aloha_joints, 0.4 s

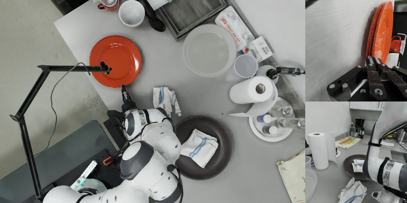R joints -6 61 25 -125 126 138 -109, 377 343 35, 24 83 -50, 15 48 87, 3. Camera 411 138 1473, 3 4 -100, 83 -56 0
[-0.105, 1.068, 0.429, -2.189, 2.194, 2.404, -1.901, 0.03]

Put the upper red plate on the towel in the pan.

[-0.215, 1.065, 0.429, -2.261, 2.030, 2.188, -1.884, 0.00]
